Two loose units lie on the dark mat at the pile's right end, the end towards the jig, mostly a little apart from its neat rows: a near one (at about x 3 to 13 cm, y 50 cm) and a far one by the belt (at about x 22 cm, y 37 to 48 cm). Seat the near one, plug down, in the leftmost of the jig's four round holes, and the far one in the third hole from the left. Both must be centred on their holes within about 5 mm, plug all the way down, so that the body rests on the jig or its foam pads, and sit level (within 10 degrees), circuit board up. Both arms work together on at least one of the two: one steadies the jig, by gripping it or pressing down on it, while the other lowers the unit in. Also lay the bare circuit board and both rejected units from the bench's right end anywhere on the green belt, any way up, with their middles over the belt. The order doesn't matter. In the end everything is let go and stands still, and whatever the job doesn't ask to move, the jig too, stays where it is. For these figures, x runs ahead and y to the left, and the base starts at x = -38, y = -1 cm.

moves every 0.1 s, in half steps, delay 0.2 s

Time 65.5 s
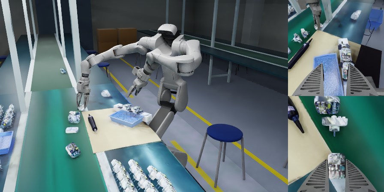C520 R370702737487598483404491525051e446611797 L473663701456582537570506571075e554572603 E500542

R435488463487516498500e472522448
R445510466488516495500
R457516474490510498500
R469514479493504504500
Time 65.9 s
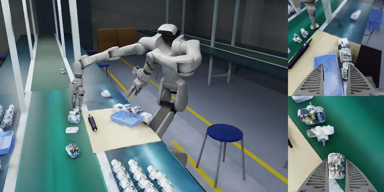C520 R361704732491597478407500537051e440613789 L474663701456582537570506571075e554573603 E500542

R485518492
R494516500
R493506501501500502531
R494502502501500502531e502514490
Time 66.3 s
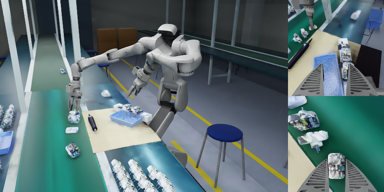C520 R358707729490596474408501539051e439616784 L474663701456582537570506571075e554573603 E500542

R494500502501500502520e504512492
hold
R497492500
R500486500
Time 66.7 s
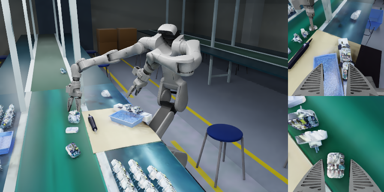C520 R357707729489596475408500539080e439617784 L474663701456582537570506571075e554573603 E500542

R500464500
R500446500
R514438507
R526438512
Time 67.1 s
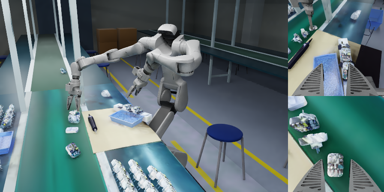C520 R357701729489596475408500539080e438615785 L474663701456582537570506571075e554573603 E500542

R530468517
R535484520
R536480517
R537488519
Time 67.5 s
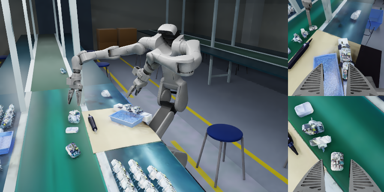C520 R360690730488596474408499539080e439610790 L474663701456582537570506571075e554573603 E500542

R531494521
R521494519
R514496517
R509496513
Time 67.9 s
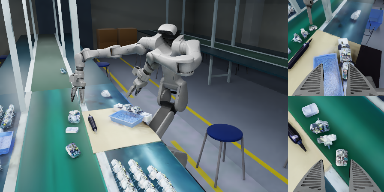C520 R366687731490596474408500538080e442610793 L474663701456582537570506571075e554573603 E500542

R508494512
R506494510
R506496510
R505494512e506488513
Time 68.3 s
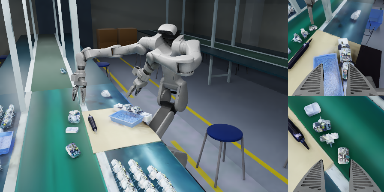C520 R369686732490596474407500538080e443609795 L474663701456582537570506571075e554573603 E500542

R505492512e506486513
R505498512
R502500509
R498498504
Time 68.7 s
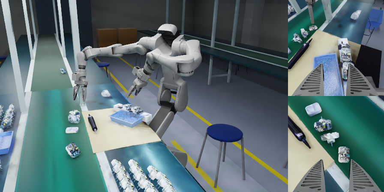C520 R370685733490596475408500538080e443608797 L474663701456582537570506571075e554573603 E500542

R498498504
R498498504
R498498504
R498498504
R495500504
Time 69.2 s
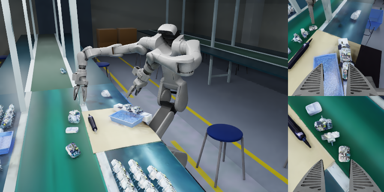C520 R370685733490596475408500538080e444608797 L474663701456582537570506571075e554573603 E500542

R497500503
hold
hold
hold
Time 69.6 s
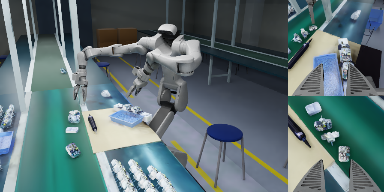C520 R370685734489596475408500538080e444608797 L474663701456582537570506571075e554573603 E500542

hold
hold
hold
hold
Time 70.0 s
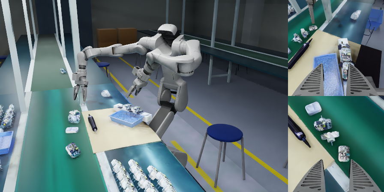C520 R370685734489596475408500538080e444608797 L474663701456582537570506571075e554573603 E500542

hold
hold
hold
hold
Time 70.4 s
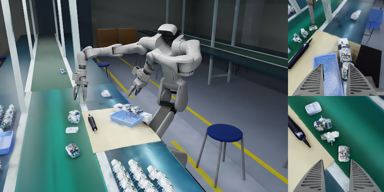C520 R370685734489596475408500538080e444608797 L474663701456582537570506571075e554573603 E500542

hold
hold
hold
hold
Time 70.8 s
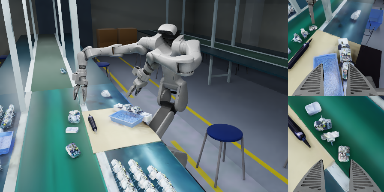C520 R370685734489596475408500538080e444608797 L474663701456582537570506571075e554573603 E500542

done
